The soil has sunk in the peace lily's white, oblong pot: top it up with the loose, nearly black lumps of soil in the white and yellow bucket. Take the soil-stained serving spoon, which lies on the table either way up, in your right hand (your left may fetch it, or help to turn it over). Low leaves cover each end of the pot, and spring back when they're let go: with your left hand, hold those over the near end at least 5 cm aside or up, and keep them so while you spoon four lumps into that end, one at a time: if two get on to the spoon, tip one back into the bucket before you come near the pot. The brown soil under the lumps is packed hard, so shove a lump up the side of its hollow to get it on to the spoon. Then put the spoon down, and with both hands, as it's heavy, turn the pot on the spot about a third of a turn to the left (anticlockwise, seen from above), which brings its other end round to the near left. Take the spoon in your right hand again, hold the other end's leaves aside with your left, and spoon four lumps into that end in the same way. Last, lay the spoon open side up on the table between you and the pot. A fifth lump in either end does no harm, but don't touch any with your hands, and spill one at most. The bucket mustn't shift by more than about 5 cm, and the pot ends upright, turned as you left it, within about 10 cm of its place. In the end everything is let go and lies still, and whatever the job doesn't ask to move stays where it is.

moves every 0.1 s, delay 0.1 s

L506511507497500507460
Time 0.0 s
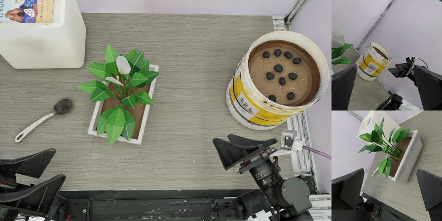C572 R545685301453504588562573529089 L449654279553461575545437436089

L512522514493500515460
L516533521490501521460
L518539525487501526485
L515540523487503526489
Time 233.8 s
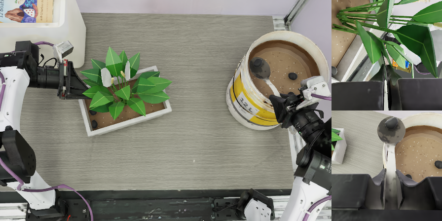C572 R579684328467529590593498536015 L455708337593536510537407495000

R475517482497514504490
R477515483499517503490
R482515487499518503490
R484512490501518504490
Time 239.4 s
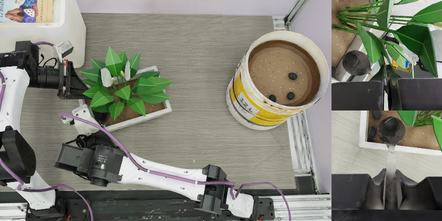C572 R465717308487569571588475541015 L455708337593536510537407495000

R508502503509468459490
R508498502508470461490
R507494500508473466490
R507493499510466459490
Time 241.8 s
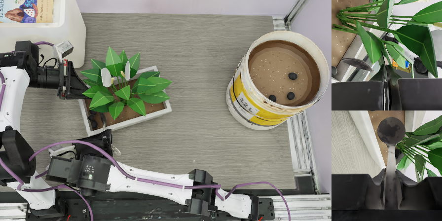C572 R466714310490567574491426566015 L455708337593536510537407495000

R499491489516504520490
R503483482520504527490
R505477470515504531490
R503477461510504531490
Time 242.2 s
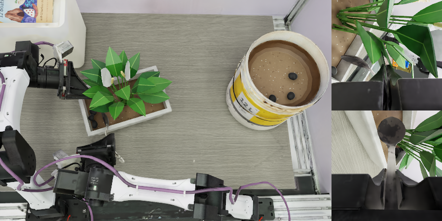C572 R469718307488555582496417555015 L455708337593536510537407495000

R500480458505505530490
R510483460501506527490
R522484463497507523490
R530482465494507522490
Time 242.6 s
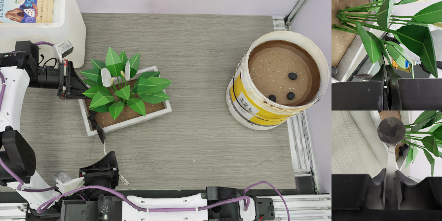C572 R469716293478548585513415551015 L455708337593536510537407495000

R527481477495507517490
R535483482494507515490
R541488486494507514490
R550490485493507513490
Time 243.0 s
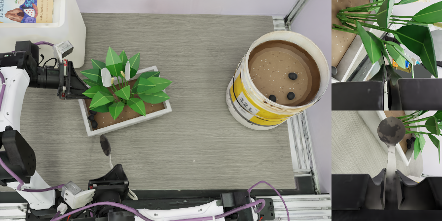C572 R475712285474548584529421554015 L455708337593536510537407495000

R540489488495505511490
R539488490494505512490
R542492493493506512490
R550496494493506511490
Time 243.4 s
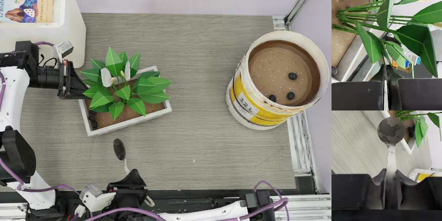C572 R486709281473549583539427556015 L455708337593536510537407495000

R541495494494505509490
R540491498492505510490
R541491502491506511490
R547493505490507511490
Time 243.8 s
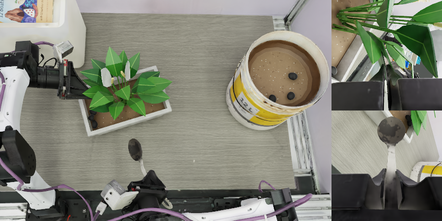C572 R498706280472550582549433556015 L455708337593536510537407495000

R550489512489508512490
R547486517489508512490
R543489520489508511490
R539490522489508510490
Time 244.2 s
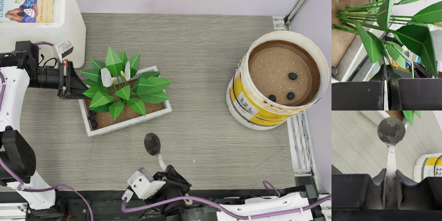C572 R511700284471551581561445557015 L455708337593536510537407495000

R536491522489508509490
R532491522490507509490
R532490521490507509490
R532488519490507511490
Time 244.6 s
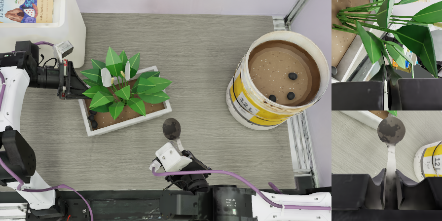C572 R522695293476554581574457551015 L455708337593536510537407495000

R527488516491506511490
R526485515491507513490
R526483514492507515490
R522486511493506514490
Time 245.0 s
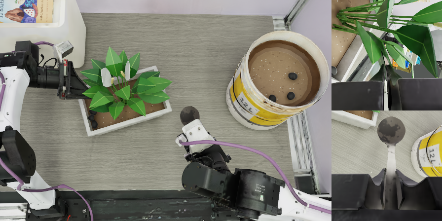C572 R533690300481556580585468543015 L455708337593536510537407495000

R524484510493506515490
R524483510494507516490
R517486507494504514490
R520485508495506515490
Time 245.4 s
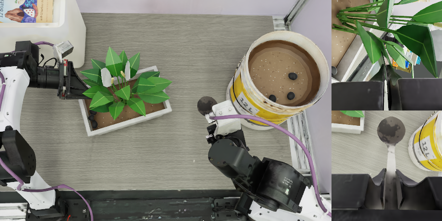C572 R544685306486558580594481530015 L455708337593536510537407495000

R520485508496506516490
R513487505497503514490
R517486508499506515490
R517485509499506517490
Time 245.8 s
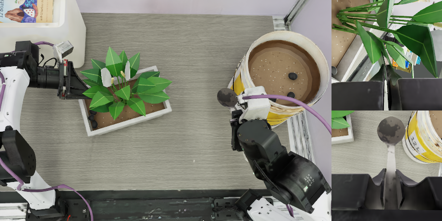C572 R554682310492559580599493515015 L455708337593536510537407495000

R524484515500511519490
R527482518502514520490
R522485519504512519490
R519487522505512519490
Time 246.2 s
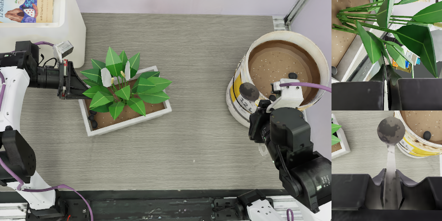C572 R566679313502561579600506493015 L455708337593536510537407495000

R519489526507513520490
R520489529509515520490
R519491530511516520490
R519494530510517519490
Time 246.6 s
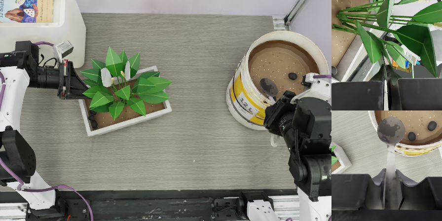C572 R579679318513561578593521468015 L455708337593536510537407495000

R517500530507517519490
R516503531505518519490
R513505530502519519490
R511504528501519519490
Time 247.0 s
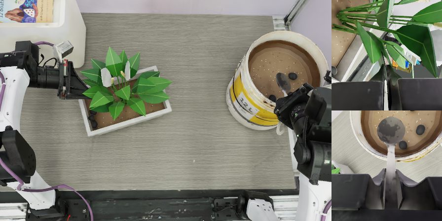C572 R585682324521564574581531451015 L455708337593536510537407495000

R509501526499519519490
R509498523497520519490
R506499519494520519490
R504502515491519518490
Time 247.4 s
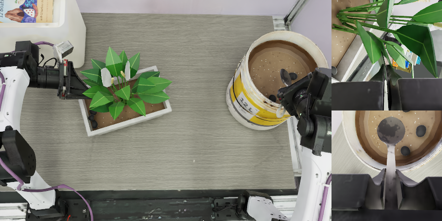C572 R588684331524571566565539435015 L455708337593536510537407495000

R501504508493514514490
R501502505495510511490
R501500503498507509490
R502496506500505507490
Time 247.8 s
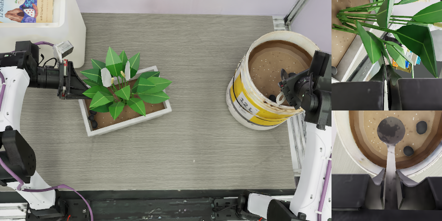C572 R589686335523580555550538422015 L455708337593536510537407495000

R502496509500504507490
R500498509499503507490
R500497510500503507490
R498498507501502506490
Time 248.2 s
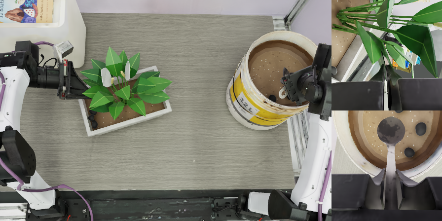C572 R591685338524582552545538419015 L455708337593536510537407495000

R497497504501501505490
R496497502502500504490
R497496502503500504490
R497497502503500504490
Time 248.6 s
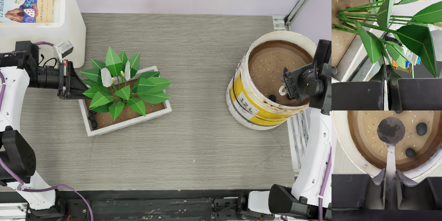C572 R591686338523583550543537418015 L455708337593536510537407495000

R497497502503499504490
R496497502503499503490
R496497502502499503490
R497497502
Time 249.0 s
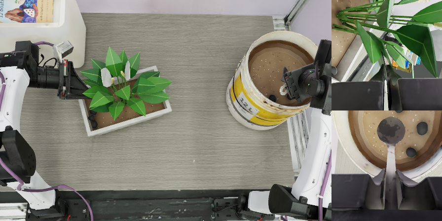C572 R591686338522583550542539418015 L455708337593536510537407495000

R498498502
R500497501
R501498501
R501498501
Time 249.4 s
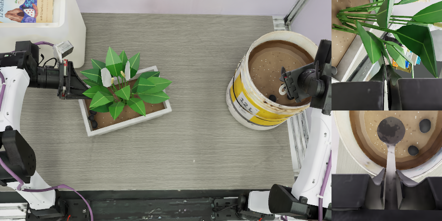C572 R590685339520584551542540418015 L455708337593536510537407495000

R501498501
R501498501
R501498501
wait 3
R502506502501500501490
R503512505501499503490
R503518503501499503490
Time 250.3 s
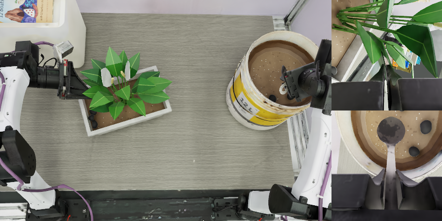C572 R590685339520583552541541419015 L455708337593536510537407495000

R500521501499499503490
R499516500
R500508500
R507505501500497500490
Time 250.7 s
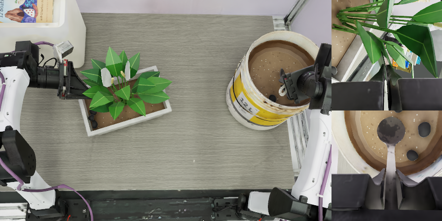C572 R591690340518584551539542418015 L455708337593536510537407495000

R514505501500497500490
R519506501499497500490
R520507503498496500490
R513508503497496500490
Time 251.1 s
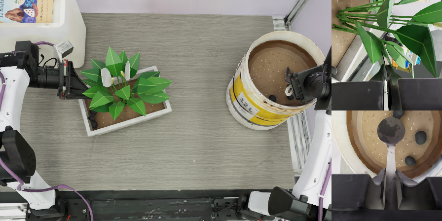C572 R597690340519583553538544419015 L455708337593536510537407495000

R512508506497495500490
R511508505497496500490
R513508505497497500490
R514509504497498500490
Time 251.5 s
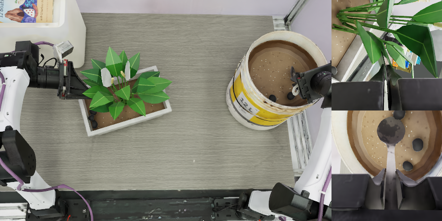C572 R600690341518583554539544419015 L455708337593536510537407495000

R513509504497498499490
R512509504497498499490
R513509504497499499490
R514509504497499499490
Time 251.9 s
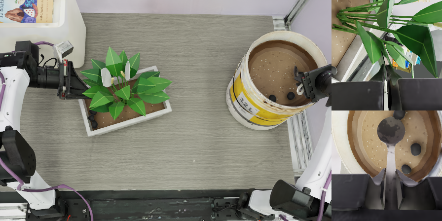C572 R603690341517582554539545420015 L455708337593536510537407495000

R511509504497499499490
R509509503497499499490
R506510503496499499490
R505509502496499499490
